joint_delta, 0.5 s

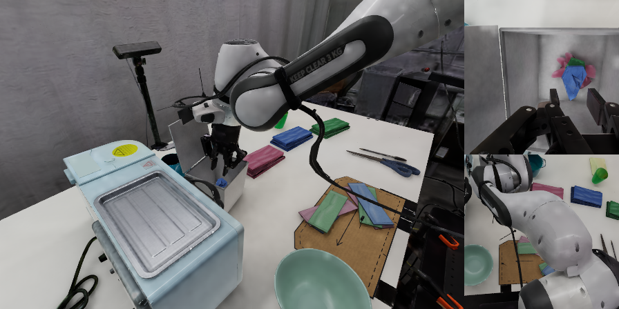R joints 14 39 1 -87 -1 137 -85, 726 198 123, 17 4 -98, -97 -19 -17, 36. Camera 347 580 523, 55 -63 -55, -76 -65 0

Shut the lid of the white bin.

R495435504443504524497525
